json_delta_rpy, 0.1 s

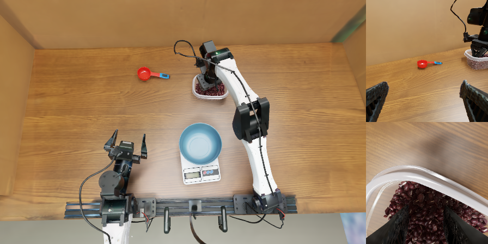R 506 -74 52, 13 9 -99, 43 -90 -2, 41. L 242 223 186, 99 -15 -7, -15 -98 -15, 91. Camera 29 36 903, 34 0 -94, -3 -100 -1

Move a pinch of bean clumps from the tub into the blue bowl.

{"right": {"position": {"x": -0.7, "y": 0.0, "z": -1.8}, "rotation": {"roll": 0.0, "pitch": -0.1, "yaw": -2.5}, "grip": 0.65}}
